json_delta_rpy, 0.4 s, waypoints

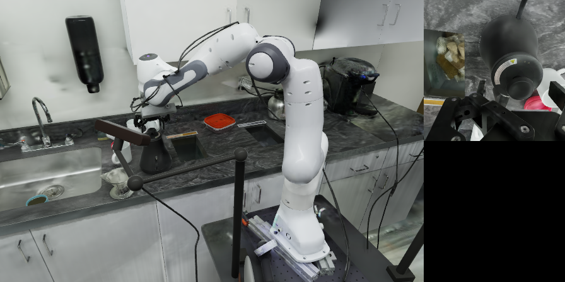R 489 429 188, 20 2 -98, -11 99 0, 88. Camera -610 534 763, 82 -28 -50, -33 -95 0

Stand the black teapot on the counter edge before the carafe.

{"arm": {"position": {"x": -13.1, "y": 1.8, "z": -12.0}, "rotation": {"roll": -0.1, "pitch": 0.2, "yaw": 0.0}}}
